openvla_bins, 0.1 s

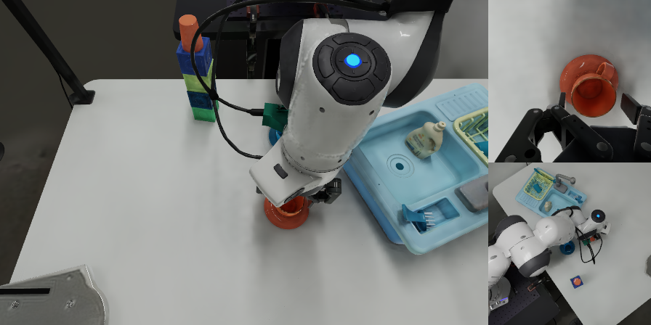R 92 75 529, -1 46 89, 99 14 -7, 75. Camera 558, 0 -46 -89

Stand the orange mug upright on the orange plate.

128 122 115 128 129 128 248
